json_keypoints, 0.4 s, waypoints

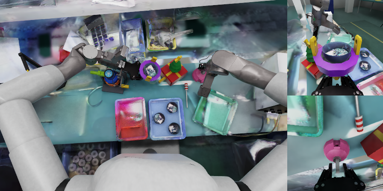R 494 -295 77, 32 -12 -94, 34 94 0, 30. L 425 17 178, -24 -90 -36, -97 26 0, 20. Camera 138 3 855, 27 4 -96, 1 -100 -4
{"right": {"points": [455.9, -280.6, 189.5, 486.0, -318.1, 76.7, 502.9, -271.0, 76.7]}, "left": {"points": [454.3, 124.7, 220.5, 406.0, 21.7, 177.6, 444.5, 11.3, 177.6]}}

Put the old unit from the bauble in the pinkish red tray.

{"right": {"points": [455.5, -280.8, 235.6, 485.7, -318.2, 122.8, 502.6, -271.4, 122.8]}, "left": {"points": [453.7, 124.5, 220.6, 415.1, 18.9, 177.6, 434.5, 13.7, 177.6]}}
